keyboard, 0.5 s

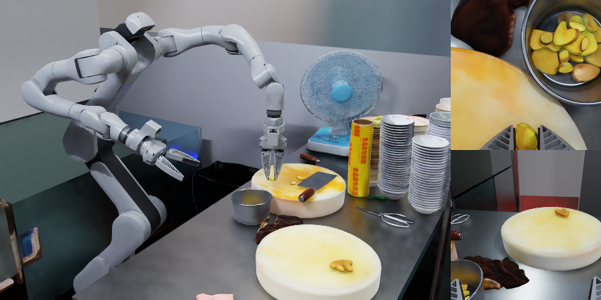R -125 637 1544, 87 38 -32, -35 3 -94, 119. L 181 747 1743, -1 100 -9, -99 0 11, 21. Camera 875, 0 34 94, 100 0 0

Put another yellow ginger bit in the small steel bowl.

L> a70 f46 s68 k6 e4 j1 x21
